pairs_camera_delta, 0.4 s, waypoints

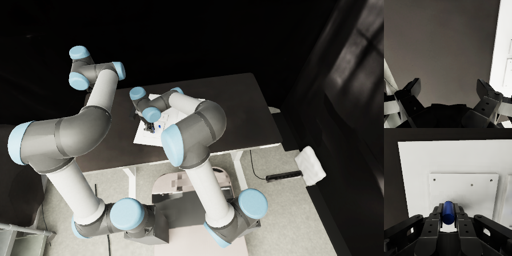R -236 7 1221, 10 61 79, 15 -79 59, 15. L -486 -174 1140, 2 54 84, 99 11 -9, 84. Camera 1076, -2 -53 -85

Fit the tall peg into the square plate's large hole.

R: position x=+0 y=+3 z=+1 rotation rx=+3.9 ry=-2.6 rz=+1.6 grip=-15 | L: position x=+0 y=+0 z=+1 rotation rx=+0.4 ry=+0.1 rz=+0.2 grip=+1
